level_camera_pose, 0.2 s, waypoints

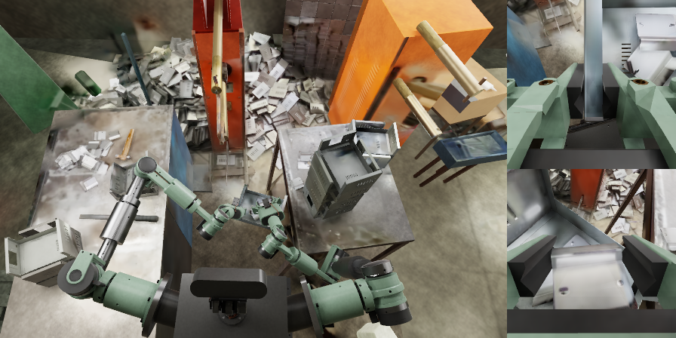R 63 1288 547, -12 71 69, 94 -15 32, 59. L -61 1299 517, 13 89 44, 96 0 -29, 12. Camera 1385, 1 87 49, 100 -1 0
R516822387488571569594485532059 L485825379513589544596500471012

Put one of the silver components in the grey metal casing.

R515825386487571569593485533055 L485825379513589544596500471000
